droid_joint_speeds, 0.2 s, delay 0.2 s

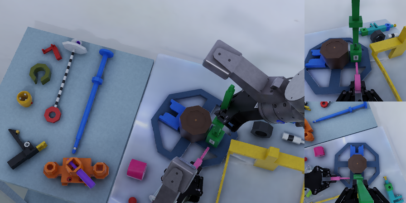R joints 96 41 -95 -90 58 50 41, 488 -55 177, 15 48 -86, 95 -30 0, 12. L joints 2 11 52 -113 -24 34 44, 403 -32 34, 85 -27 -46, -30 -95 1, 12. Camera 104 -29 1031, 39 12 -91, 29 -96 0

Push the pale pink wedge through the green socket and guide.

[-0.06, 0.00, -0.02, 0.00, 0.00, -0.04, -0.05, 1.00, 0.00, 0.00, 0.00, 0.00, 0.00, 0.00, 0.00, 1.00]
